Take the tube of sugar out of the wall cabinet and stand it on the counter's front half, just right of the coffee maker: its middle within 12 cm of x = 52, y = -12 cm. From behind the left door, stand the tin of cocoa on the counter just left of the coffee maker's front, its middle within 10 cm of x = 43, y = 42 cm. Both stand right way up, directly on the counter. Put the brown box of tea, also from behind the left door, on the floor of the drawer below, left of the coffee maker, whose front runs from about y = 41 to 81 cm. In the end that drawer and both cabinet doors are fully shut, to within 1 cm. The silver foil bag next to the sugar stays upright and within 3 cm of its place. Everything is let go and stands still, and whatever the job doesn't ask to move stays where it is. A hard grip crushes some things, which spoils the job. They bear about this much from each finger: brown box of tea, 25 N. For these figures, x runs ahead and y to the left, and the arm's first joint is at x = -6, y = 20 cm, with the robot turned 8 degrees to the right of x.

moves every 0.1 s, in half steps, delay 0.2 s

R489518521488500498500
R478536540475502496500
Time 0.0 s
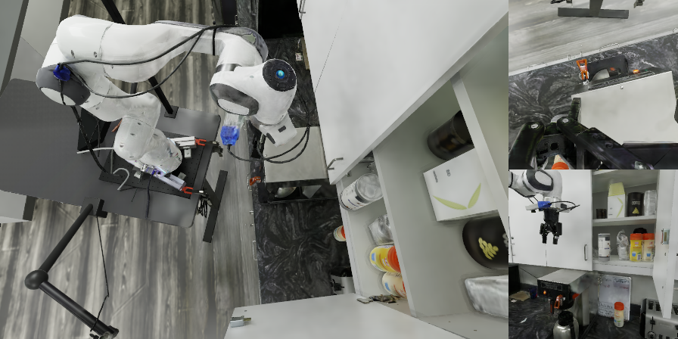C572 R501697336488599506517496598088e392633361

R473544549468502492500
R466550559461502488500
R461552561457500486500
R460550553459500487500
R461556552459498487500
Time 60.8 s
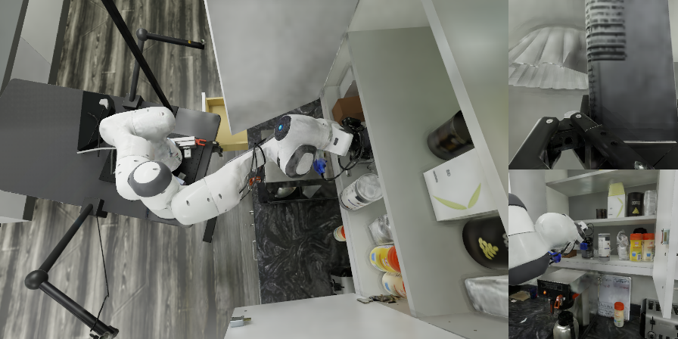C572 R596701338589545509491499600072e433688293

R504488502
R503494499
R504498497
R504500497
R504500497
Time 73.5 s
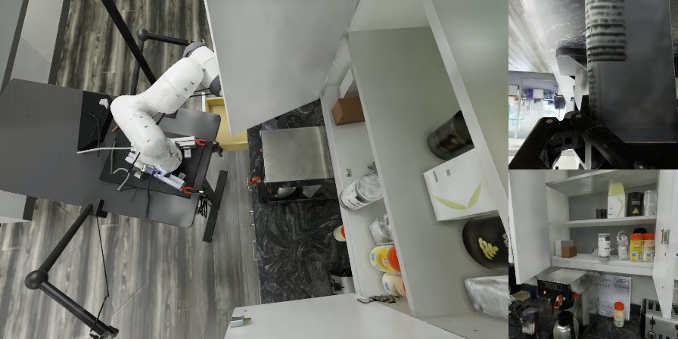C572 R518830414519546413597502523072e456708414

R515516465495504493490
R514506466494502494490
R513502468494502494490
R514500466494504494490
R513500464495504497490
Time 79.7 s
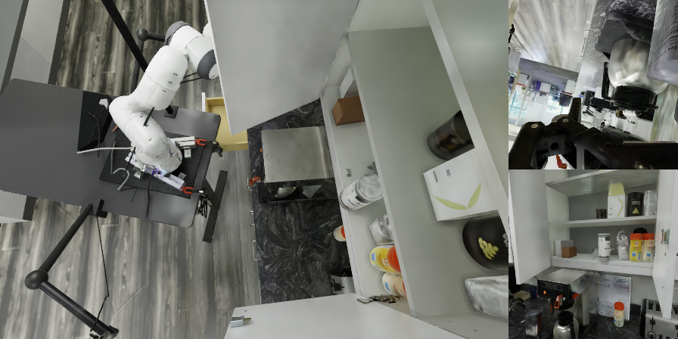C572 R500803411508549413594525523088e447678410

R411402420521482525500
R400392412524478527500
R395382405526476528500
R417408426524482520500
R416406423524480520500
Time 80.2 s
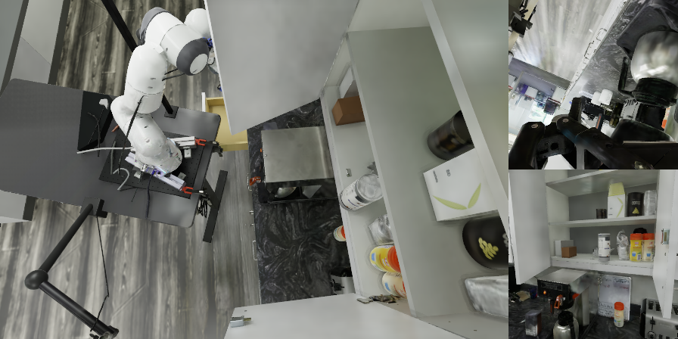C572 R487786400508557418587536533088e436656396

R413406421524480520500
R403398414526476523500
R397388408528474524500
R396382405529472522500
R397382404529470522500
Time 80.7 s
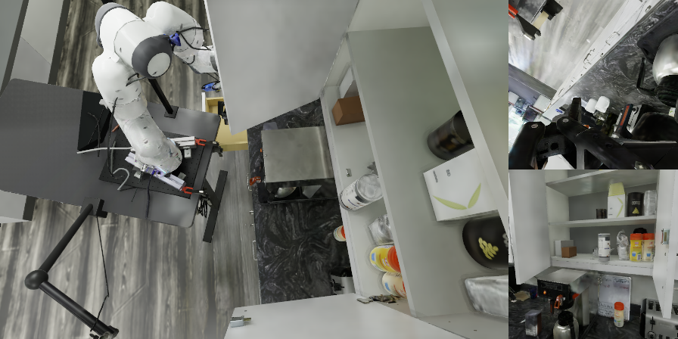C572 R473765386507565425577544545088e409639374

R402384399530470521500
R403386393527470521500
R409390390527468521500
R415394393527466521500
R427402390528464520500
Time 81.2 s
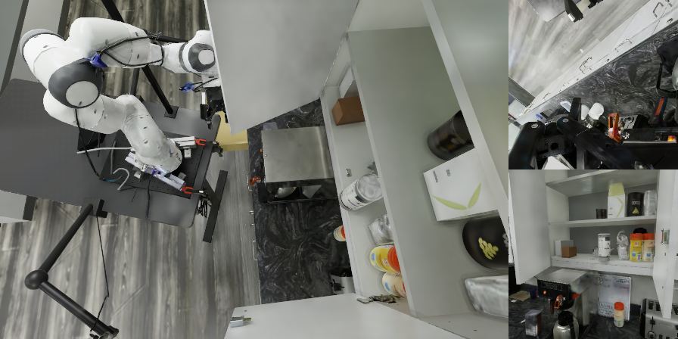C572 R461744370507573432565548558088e377638350

R438408392528462520500
R464416385525458516500
R487420381524454511500
R512442393520458504500
R527460408519462503500e440616438
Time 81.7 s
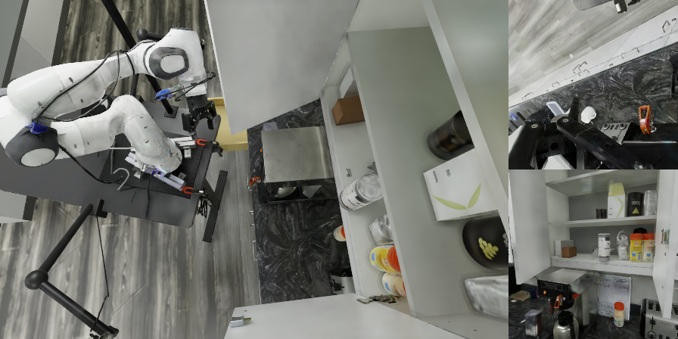C572 R452721349509581442548548574088e349658325

R539468419515466501500
R534480441511472501500
R547486446510474499500
R562492449509474496500
R578492444511472492500
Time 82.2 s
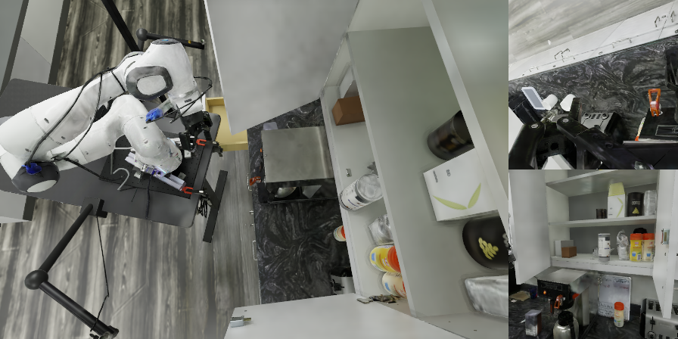C572 R457712332517585451535542584088e341674315

R567498459510474494500
R575498463511474492500
R583496465511474488500
R594494460512472486500
R580498470510476490500
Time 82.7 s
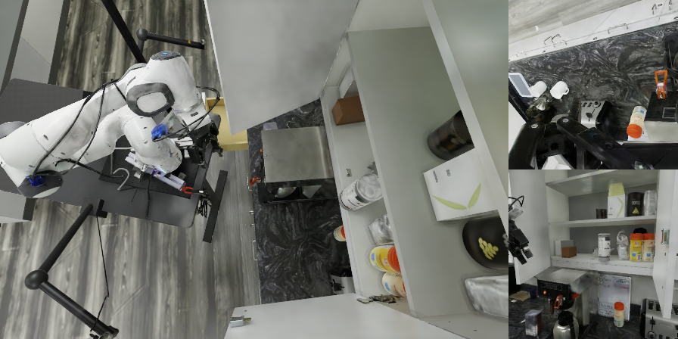C572 R467710323524587456529537588088e341677312

R583496472509474487500
R592494477508474486500
R605492475509472482500
R591498483509474487500
R594496485508476486500
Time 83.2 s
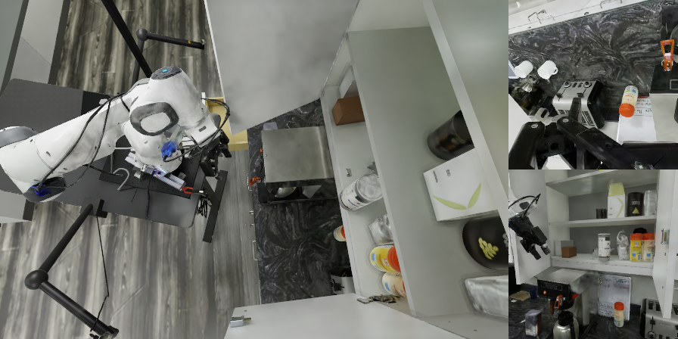C572 R479706314535586463524530592088e343678309

R601492486507474483500e541490470
R611490483508474481500
R593494489506478485500
R597494489506478485500
R602492492505476482500
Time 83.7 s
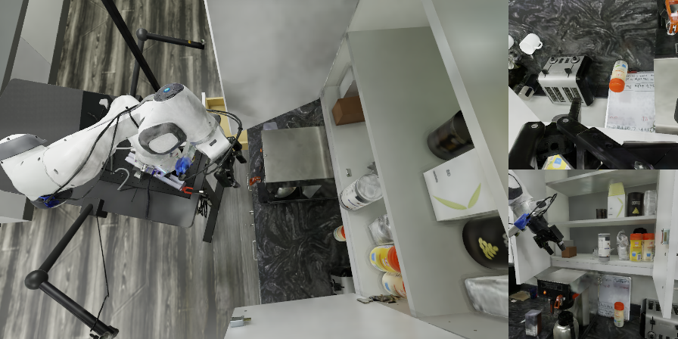C572 R492703308546584471518522596088e348679304

R613490488506476481500
R599494494505478482500
R600494495505478482500
R606490498504478480500
R614488496506478476500e561496467
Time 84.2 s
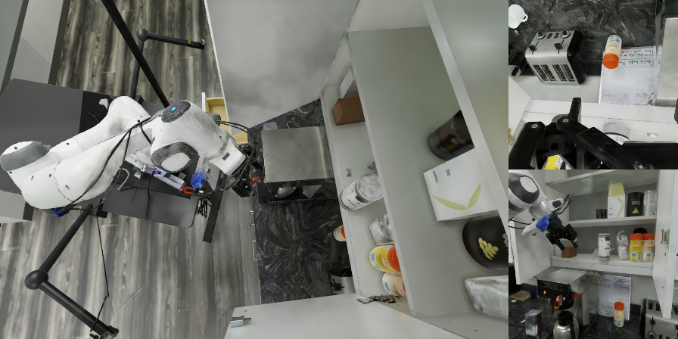C572 R506700303556580478514517598088e355679299

R598492500504480480500e553496474
R599492501504480480500
R602490501503480477500
R614486500504480475500
R597494505504482480500
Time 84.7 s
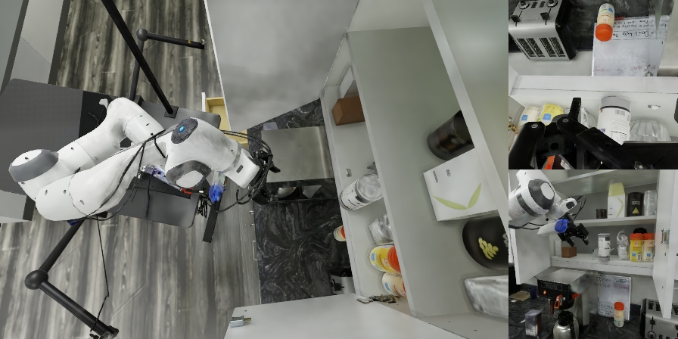C572 R520696299567573486510511599088e363680294

R601492507505482478500
R604490509504482475500
R610486507505482473500
R596492511505482478500
R589494516505484478500e564516478
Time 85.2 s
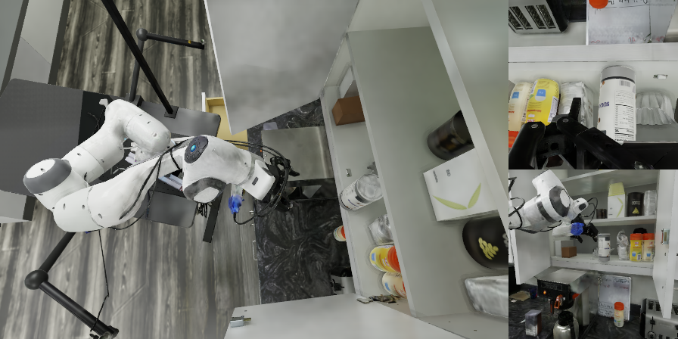C572 R537692294577564492506505600088e373682289

R581494519504484480500e556516480
R571496520502484479500
R564498521501486482500
R556500523500486484500
R550502525500486487500
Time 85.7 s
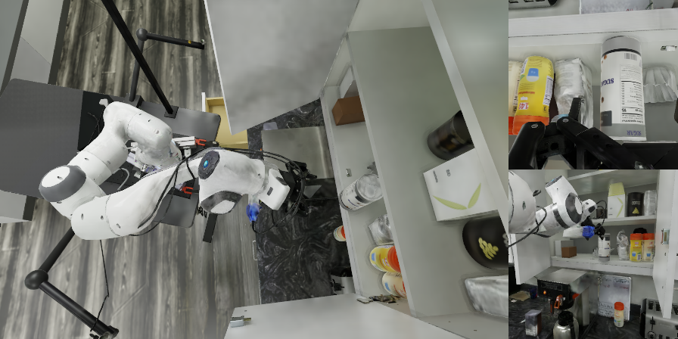C572 R547690292582557496504501600088e381684286

R547504527500486487500
R544506528500486487500
R541508529500486487500
R540508531500486487500
R536508531499486488500
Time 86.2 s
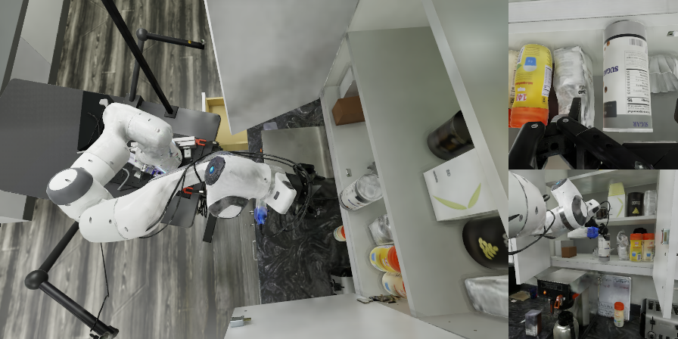C572 R551688291584554497503500600088e384684285

R532510533501488489500
R527510535500488491500
R524512536500488491500
R522512535499488493500
R520512534499488493500
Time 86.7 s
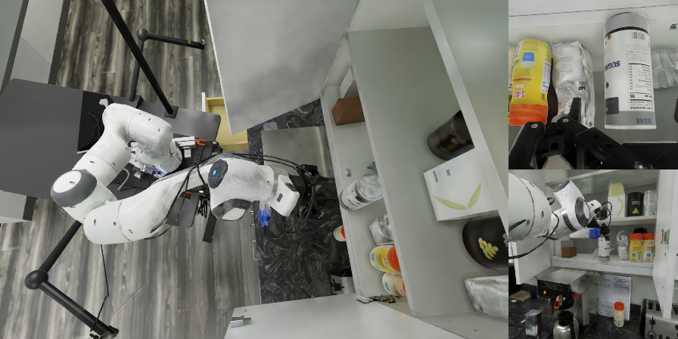C572 R554688290585552498503499600088e387686284

R517512532499488493500
R510508524498492495500
R504504514
R497502505
R493500501
